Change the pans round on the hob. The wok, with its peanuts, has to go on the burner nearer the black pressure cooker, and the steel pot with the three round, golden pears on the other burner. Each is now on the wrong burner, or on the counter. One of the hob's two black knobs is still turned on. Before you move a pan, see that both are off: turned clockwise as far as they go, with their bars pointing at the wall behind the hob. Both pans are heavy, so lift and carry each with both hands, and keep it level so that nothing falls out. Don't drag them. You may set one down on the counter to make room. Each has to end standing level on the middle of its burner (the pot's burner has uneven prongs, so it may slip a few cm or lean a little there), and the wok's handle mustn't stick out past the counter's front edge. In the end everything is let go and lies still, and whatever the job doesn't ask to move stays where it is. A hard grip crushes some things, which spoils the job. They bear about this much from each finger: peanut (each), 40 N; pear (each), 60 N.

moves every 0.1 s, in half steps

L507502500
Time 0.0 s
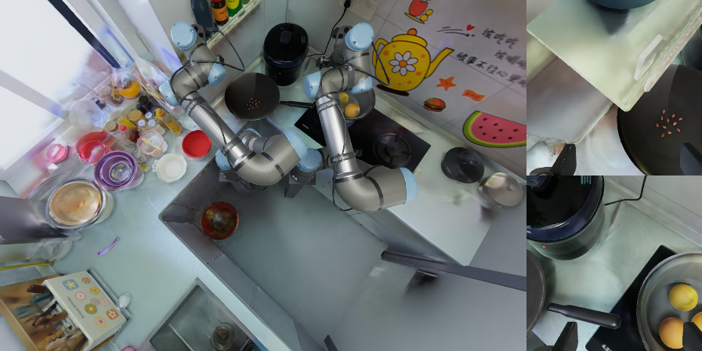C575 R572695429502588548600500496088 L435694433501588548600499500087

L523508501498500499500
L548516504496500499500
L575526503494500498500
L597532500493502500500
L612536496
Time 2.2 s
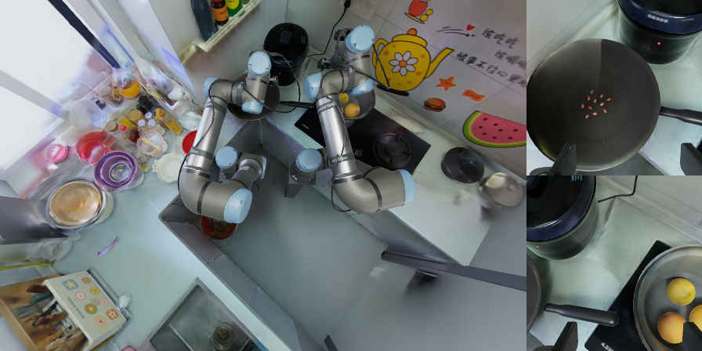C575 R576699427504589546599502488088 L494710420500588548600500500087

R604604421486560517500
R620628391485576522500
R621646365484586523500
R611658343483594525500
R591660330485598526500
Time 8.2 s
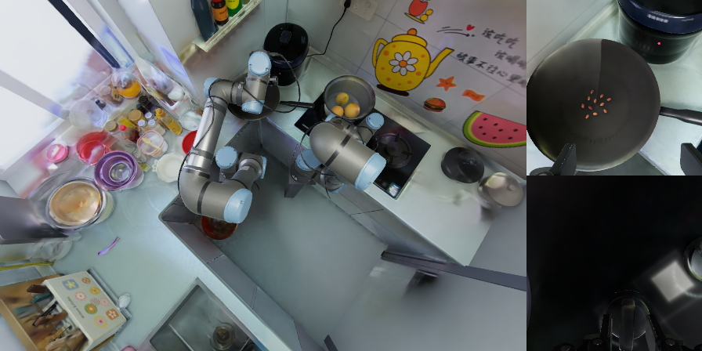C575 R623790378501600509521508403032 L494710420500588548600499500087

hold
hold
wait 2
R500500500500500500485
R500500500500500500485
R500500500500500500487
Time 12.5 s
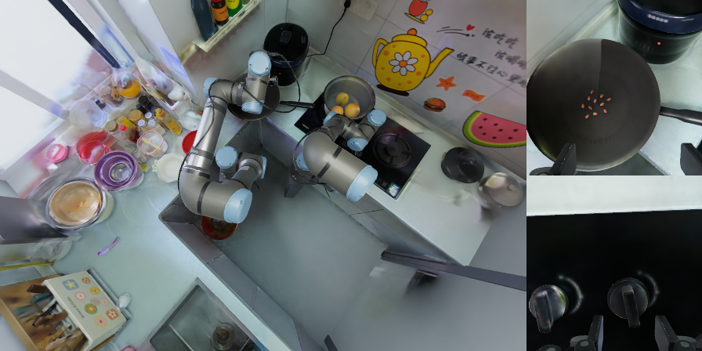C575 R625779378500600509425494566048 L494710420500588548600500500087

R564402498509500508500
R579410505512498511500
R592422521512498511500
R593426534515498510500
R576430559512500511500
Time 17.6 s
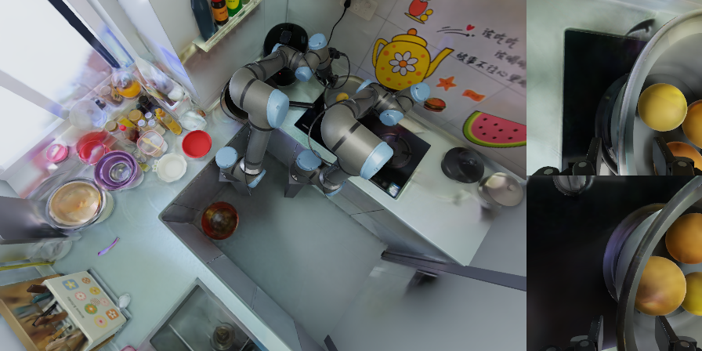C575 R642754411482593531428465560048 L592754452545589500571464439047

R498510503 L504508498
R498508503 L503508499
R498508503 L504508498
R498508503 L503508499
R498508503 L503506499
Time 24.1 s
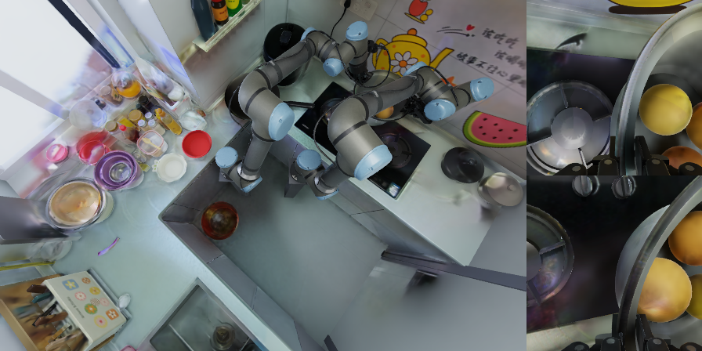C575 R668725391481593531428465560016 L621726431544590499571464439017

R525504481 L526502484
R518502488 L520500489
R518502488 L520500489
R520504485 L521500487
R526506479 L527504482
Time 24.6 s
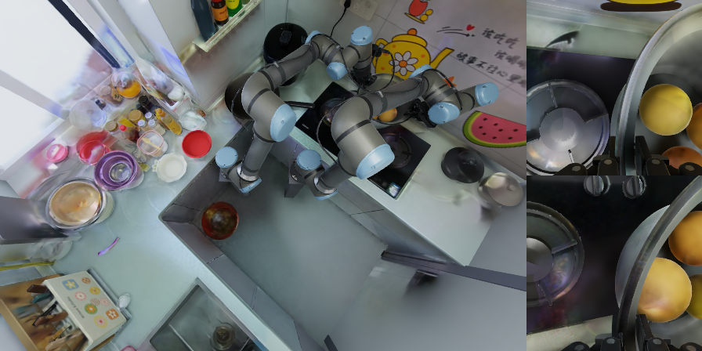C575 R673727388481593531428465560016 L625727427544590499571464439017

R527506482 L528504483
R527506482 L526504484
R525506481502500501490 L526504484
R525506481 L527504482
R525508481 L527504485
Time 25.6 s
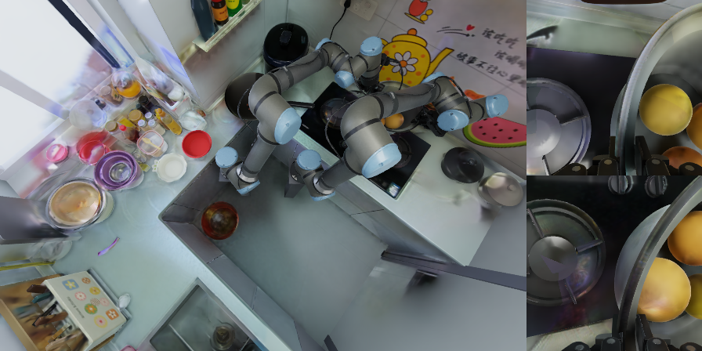C575 R683731380480593532428464560016 L636732420544590499571464439017

R525508481 L527504482
R525506481 L526504484
R526506479 L527504482
R526508479 L528504483
R519504486 L520502489
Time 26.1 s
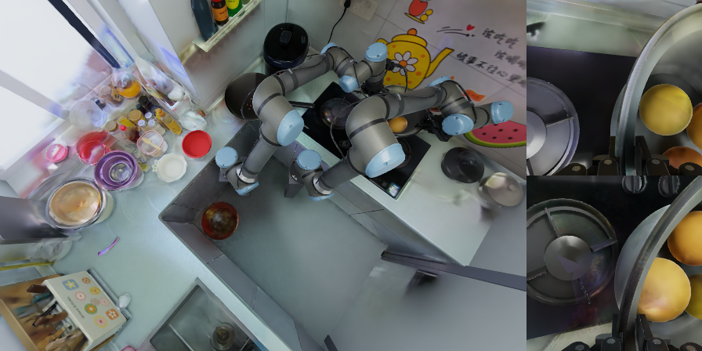C575 R689734375480593532428464560016 L641734415544590499571464439017

R518504488 L518500491
R520504485 L521500487
R526508479 L527504482
R526508479 L527504482
R525508481 L526504484
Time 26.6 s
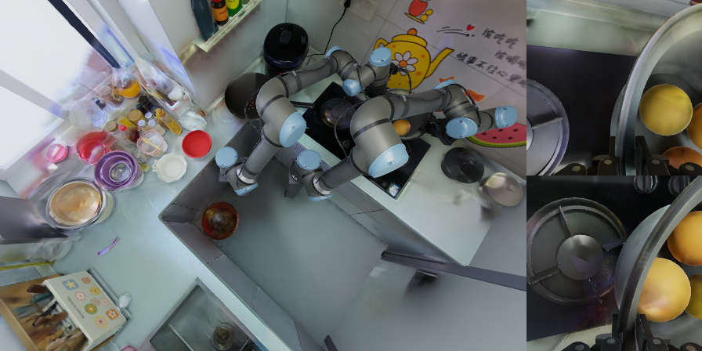C575 R693736372480593532428464560016 L646737412544590499571464439017

R526508479 L526504484
R526508479 L528504483
R526508479 L528504483
R519504486 L520500489
R518504488 L517500490
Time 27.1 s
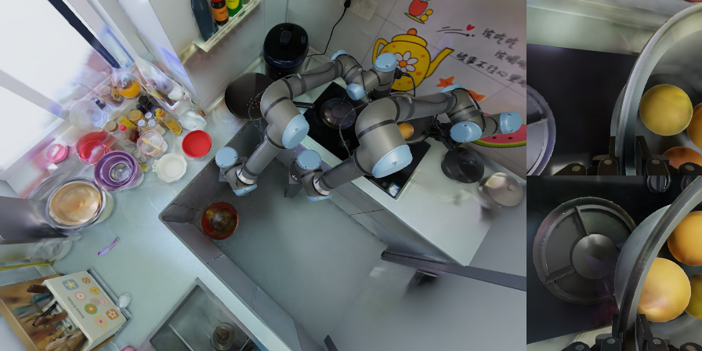C575 R698738368480593532428464560016 L651739408544590499571464439017

R520504485 L521502487
R526508479 L527504482
R526508479 L527504482
R525508481 L526504484
R526508479 L527504485
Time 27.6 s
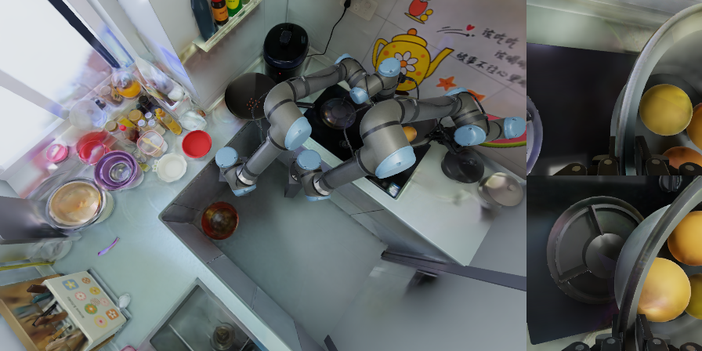C575 R704741364480593532428464560016 L656741404544590499571464439017

R526508479 L528504483
R526508479 L527504482
R517504485 L518500488
R517504485 L520500489
R520506485 L522502489
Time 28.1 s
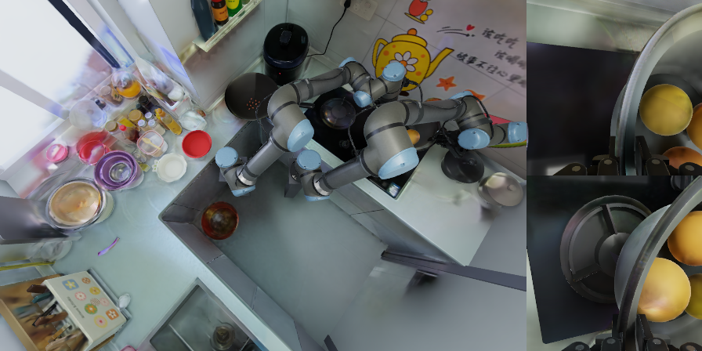C575 R708742361480593532428464560016 L661743400544590499571464439017

R526508479 L527504482
R525510481 L526506484
R526508479 L526504484
R525508481 L526504484
R523508480 L524504482
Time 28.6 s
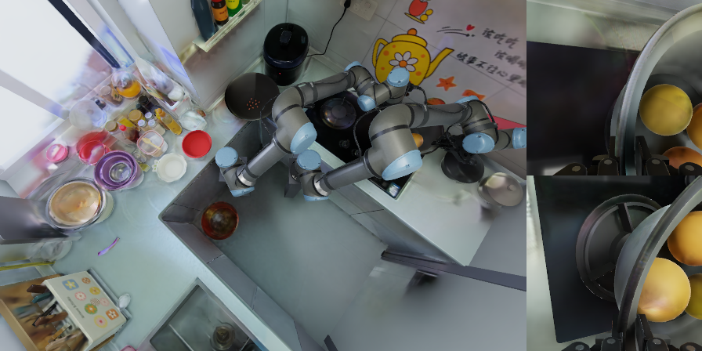C575 R714745356480593532428464560016 L666746396544590499571464439017

R522508481 L523504484
R518506484 L520502489
R516506487 L517502490
R512508489 L514504493
R512510489 L513506492
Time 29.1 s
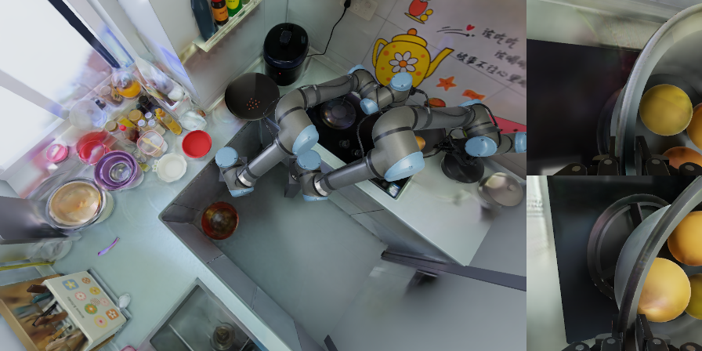C575 R717748354480593532428464560016 L670748393544590499571465439017

R513508492 L513504495
R511506491 L512502493
R511504491 L512500496
R510504492 L511500495
R509504494 L509500497
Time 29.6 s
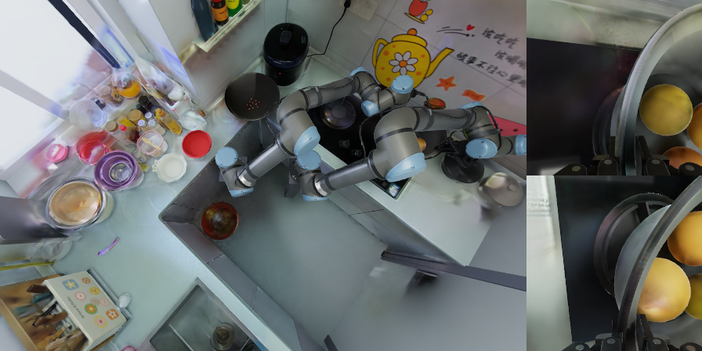C575 R719750352480593532428464560016 L672750392544590499571465439017

R507504493 L508500496
R507502493 L509498497
R507502493 L508498498
R508502496 L508498498
R506502495 L506498499
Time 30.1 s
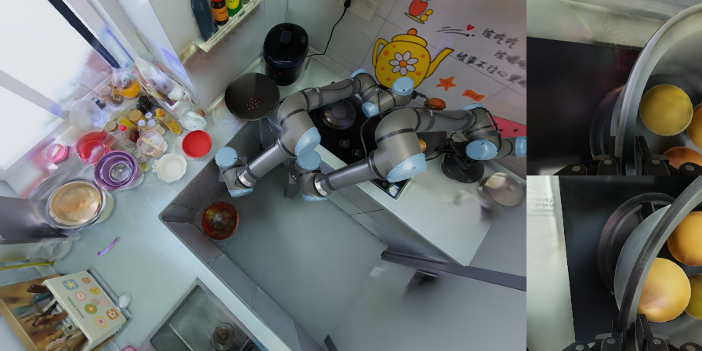C575 R721751351480593532428464560016 L673752391544590499571465439017

R505502496 L506496499
R505500496 L506496499
R506500495 L506496499
R506502495 L506498499
R504502493 L506498499
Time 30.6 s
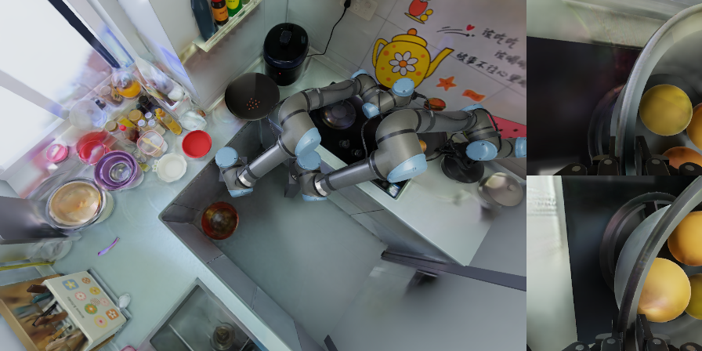C575 R721752351480593532428464560016 L674752390544590499571464439017

R505500496 L506498499
R506500495 L506496499
R505500496 L506498499
R503502495 L506498499
R503500495 L504498498
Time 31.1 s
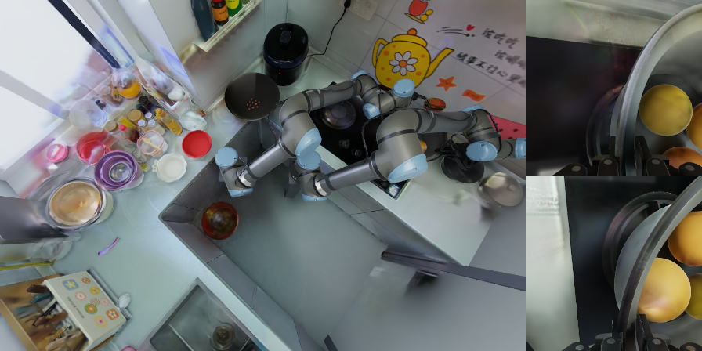C575 R722752350480593532428464560016 L675753390544590499571464439017

R503500495 L503496499
R502500497 L503496499
L502496501
L502496501
R501498498 L502496501
R501498498 L502496501
L502494501
L502494501
R501498498499500502490 L502498501499500502490
R501500498
R501502498497500501490 L500502500
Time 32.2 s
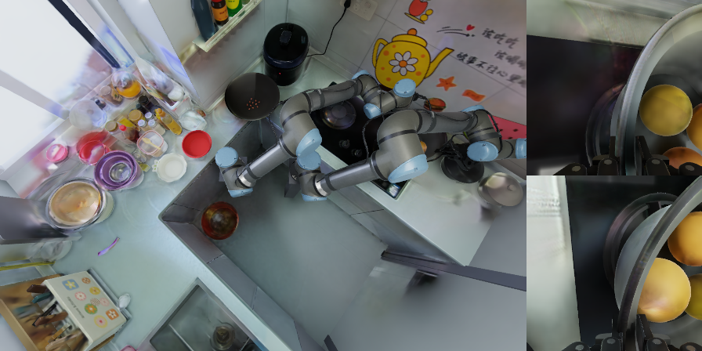C575 R722753350480593531429464560016 L675753389544590499571465439017

R499502497 L500502500497498501490
R499502497497500501490 L500504500
R499500497
R501500498497500501490 L499500502497500501490
R500502500 L499502502
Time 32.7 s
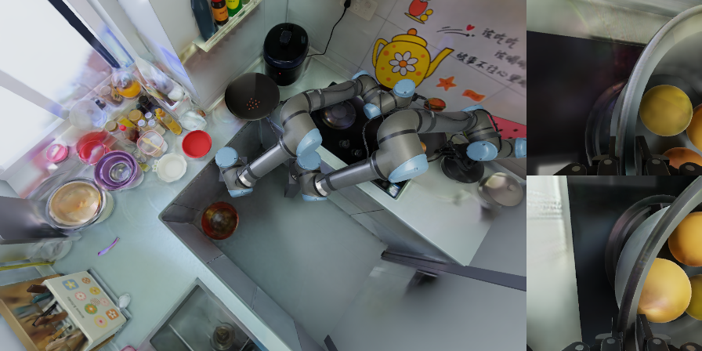C575 R722754349479593529429465561016 L675755389543590498572464441017

R500502500496500502490 L499504502
R500502500 L501502503497500501490
L500504500
R501502498497500501490 L500504500496500502490
R501502498 L500502500
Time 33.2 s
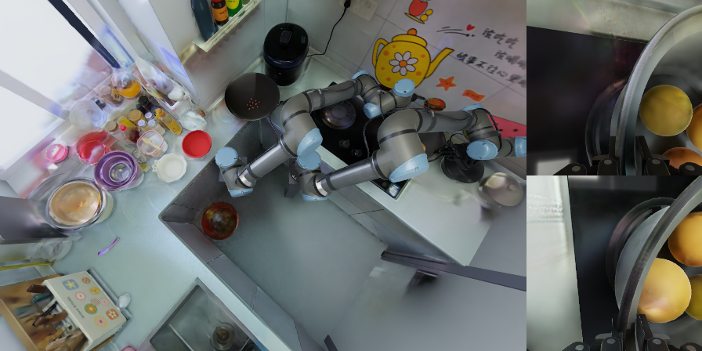C575 R722755349478594527429466562016 L675756389542591496572464441017

R500502500496500502490 L500502500496500502490
R500500500 L499502502
R500502500 L499502502
R500504500 L501502503
hold
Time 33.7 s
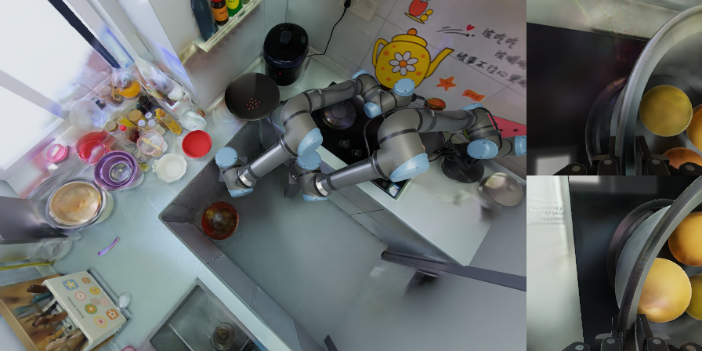C575 R722755349478594526429466562016 L675757389541591495573464442017

R500504500 L499504502
R500500500 L500500500
hold
hold
hold
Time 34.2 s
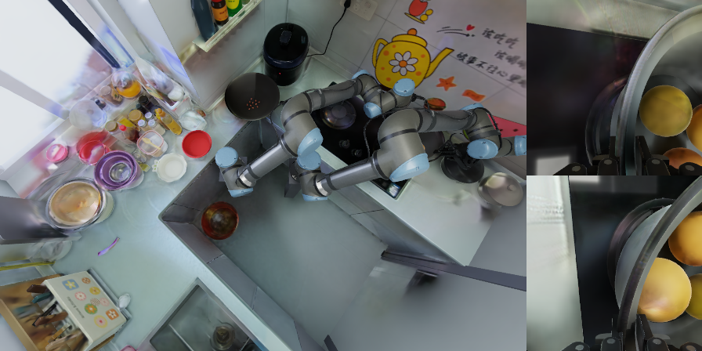C575 R723755349478594526429466562016 L675757389541591495573464442017

hold
L499502502
R497500501499500497490 L497504501
L497504501499500497490
L497504501
R500500500 L500500500500500500490
L500500500500500500490
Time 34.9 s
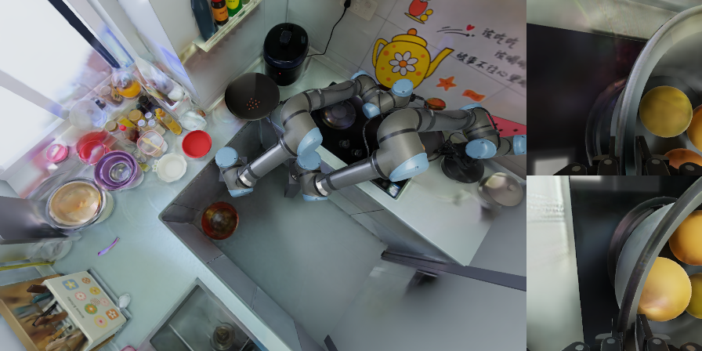C575 R722755350479594526429467562016 L675757389542591495572463442017

hold
hold
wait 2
R500500500 L498500499
R499498502498500499490 L499502502497500498490
hold
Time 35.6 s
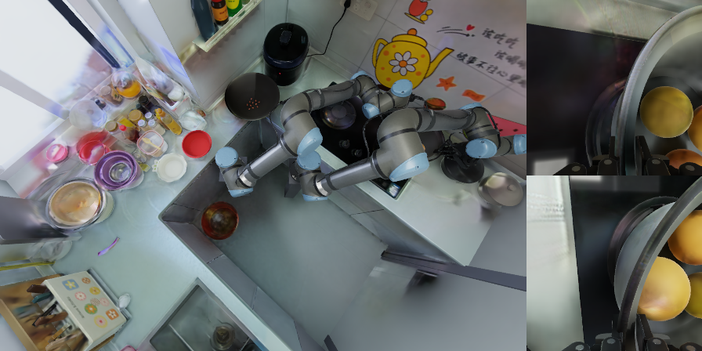C575 R723755350479594525429468562016 L675758390543590494572462442017

R500500500 L500500500500500500490
L500500500500500500490
hold
hold
hold
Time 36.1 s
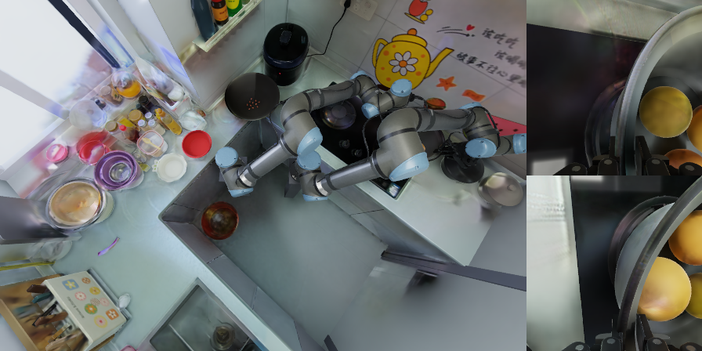C575 R723755350480595525429468562016 L675758390543590494572462442017

hold
R500500500500500500532 L500500500500500500531
R500500500500500500532 L500500500500500500531
R500500500500500500532 L500500500500500500531
R500500500500500500522 L498500499500500500520
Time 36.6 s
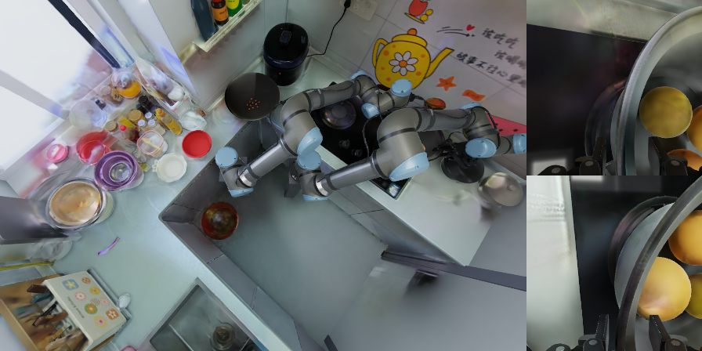C575 R723755350480595525429468562043 L675758390543590494572462442044

R500500500500500500510 L498500499500500500508
hold
hold
hold
hold
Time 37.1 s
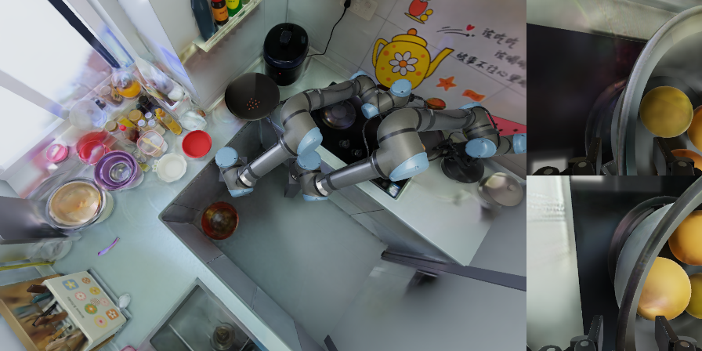C575 R723755350480595525429468562048 L675758390543590494572462442048

hold
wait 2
R504476493 L489478502
R509452487 L479456503
R501424491500498500500 L452430503
R487416501503496499500 L432420504500496500500
